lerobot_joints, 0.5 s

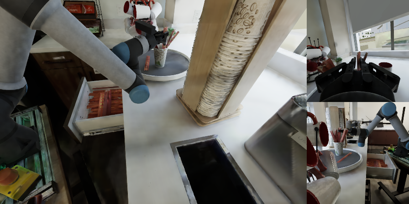R joints -202 -51 103 -238 -57 11, 754 -21 230, 98 18 9, 19 -97 -13, 14. Camera 271 -527 403, 47 56 -68, 78 -63 2
{"j1.pos": -202.4, "j2.pos": -50.6, "j3.pos": 102.8, "j4.pos": -238.5, "j5.pos": -57.2, "j6.pos": 11.0, "grip.pos": 16}

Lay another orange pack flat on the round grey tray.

{"j1.pos": -202.9, "j2.pos": -52.2, "j3.pos": 103.2, "j4.pos": -237.3, "j5.pos": -56.7, "j6.pos": 11.0, "grip.pos": 0}
